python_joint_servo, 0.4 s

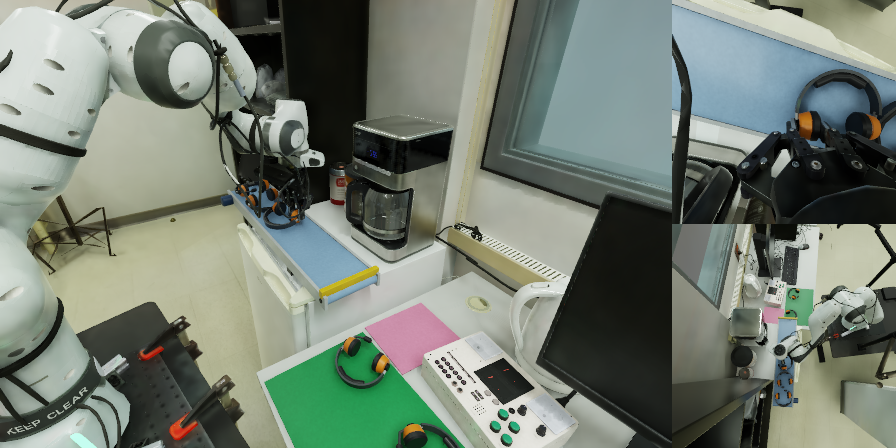R joints 8 38 15 -95 -12 131 24, 632 249 211, 0 0 -100, -12 99 0, 35. Camera 106 -503 697, 59 64 -50, 73 -68 -1
arm.servo_j([0.139, 0.666, 0.269, -1.666, -0.214, 2.294, 0.413])
arm.gripper.move(0.035)

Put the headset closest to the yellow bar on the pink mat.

arm.servo_j([0.064, 0.515, 0.288, -1.750, -0.171, 2.232, 0.342])
arm.gripper.move(0.000)
